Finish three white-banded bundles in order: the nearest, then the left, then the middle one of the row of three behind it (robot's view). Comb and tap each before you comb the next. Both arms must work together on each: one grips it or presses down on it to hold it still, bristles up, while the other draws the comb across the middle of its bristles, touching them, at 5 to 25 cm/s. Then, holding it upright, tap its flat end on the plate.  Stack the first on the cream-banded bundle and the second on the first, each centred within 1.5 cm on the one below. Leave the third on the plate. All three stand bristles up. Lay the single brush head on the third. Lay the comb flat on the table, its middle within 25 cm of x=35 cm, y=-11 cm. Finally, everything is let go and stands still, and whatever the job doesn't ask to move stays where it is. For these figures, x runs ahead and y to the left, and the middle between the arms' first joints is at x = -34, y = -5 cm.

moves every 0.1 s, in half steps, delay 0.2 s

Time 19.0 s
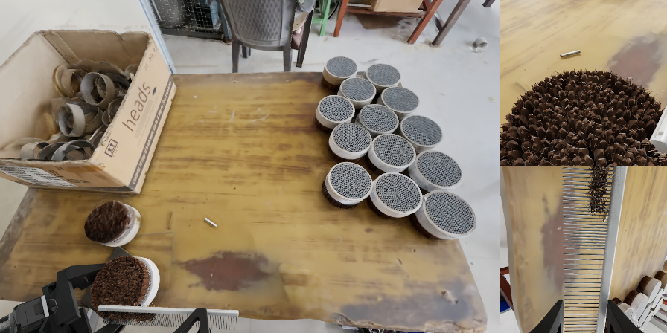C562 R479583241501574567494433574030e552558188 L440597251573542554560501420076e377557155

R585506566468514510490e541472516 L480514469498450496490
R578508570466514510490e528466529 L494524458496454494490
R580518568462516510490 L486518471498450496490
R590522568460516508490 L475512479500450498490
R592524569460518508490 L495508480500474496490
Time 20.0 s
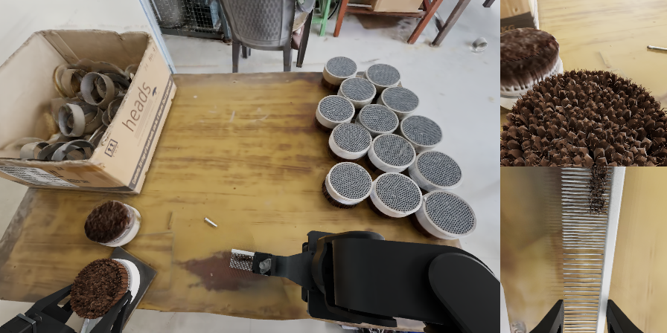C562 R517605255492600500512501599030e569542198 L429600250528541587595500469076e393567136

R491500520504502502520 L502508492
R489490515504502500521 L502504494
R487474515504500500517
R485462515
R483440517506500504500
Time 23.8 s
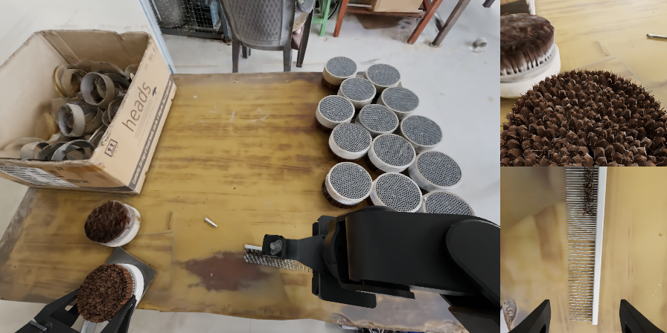C562 R519599259492600500517501598051e572532205 L430604249529541587595501468076e392567135

R550460582507552510511 L498522504
R556470585505556510518 L496502500
R554480581505556512513 L496468496
R548498580505556512521 L495416512502494498490
R540508580505554512515 L489386527508490498490
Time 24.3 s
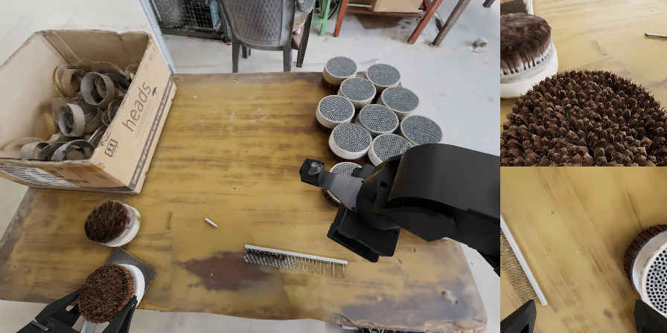C562 R532590279488599511559498581075e572528207 L430603248529543585595501468076e393567136

R527512567503546510518 L479410567508474500490
R527512555502538508511 L473442604508458500490
R517510527500520504506 L480466625510454493490
R504508504496506500500 L484494615504458492490
R494506498 L478526577496468496490
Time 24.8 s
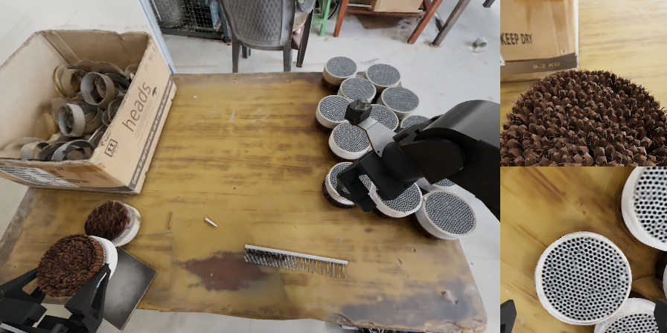C562 R540591294486597521584500555098e568525212 L424585265505538592600503494076e399569143

R492504500 L485534553496478498490e551508549
R490504501 L493526524498490498490e533506522
R490502503 L501516512498496494490
R492500502 L496504506
L496502506
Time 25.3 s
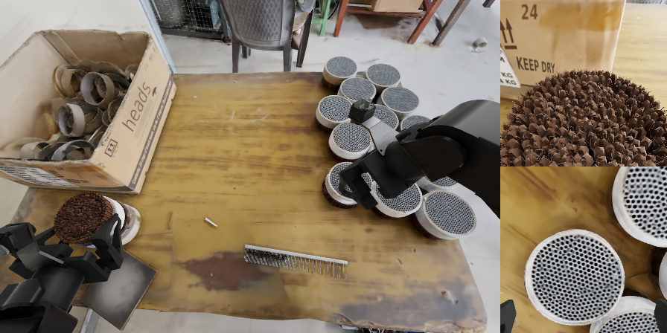C562 R540592294486597520584501555098e567524212 L421589276490540591599502510076e411573156

L498502506
L498502508
L500500508
L502498506
hold
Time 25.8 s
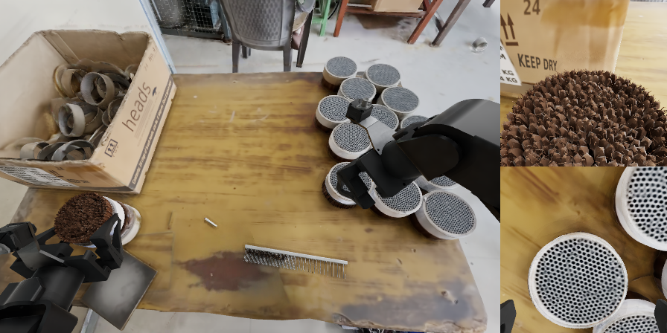C562 R540592294486597520584501555098e567524213 L420589276490540591599502511076e411573156

hold
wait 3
R494520504508500506500 L494508504
R488540507519502511500 L491518510
R490558497517502513500 L490524507
R489570487513500513500 L492522500
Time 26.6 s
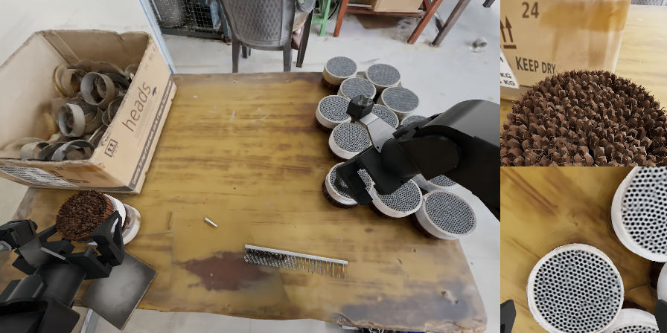C562 R538592299482594530584499554098e567525212 L420590278490539591599501511076e411573157

R501554482 L494516498
R503528486 L496512498
R498508494 L496506498
R496508494 L496506498
R498508494 L496506498
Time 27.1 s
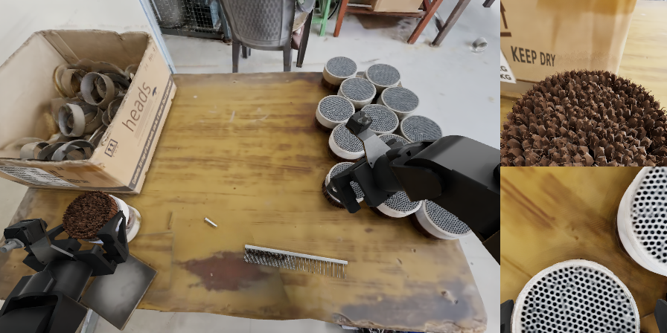C562 R537600298477591536584501554098e566528211 L420593278490539591599501511076e411572158

R498508494 L496506498
R498506496 L496504498
R498504496 L498504498
R500504498 L498504498
R500504498 L498504498
R500504496 L500504498
L500504498
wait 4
R502498500500500500461 L500502498500500500526
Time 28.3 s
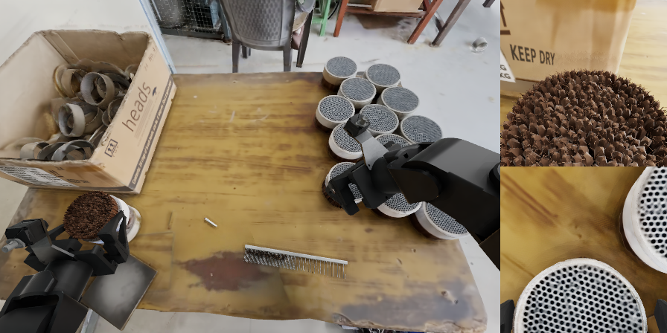C562 R537601297477591535584501554098e566529210 L420593278490540591599501511076e411572158

R502498500500500500461 L500502498500500500526
R500498502500500500475 L500502498500500500519
R500498502500500500484
R502498502500500500484
R502498502500500500484 L500496500
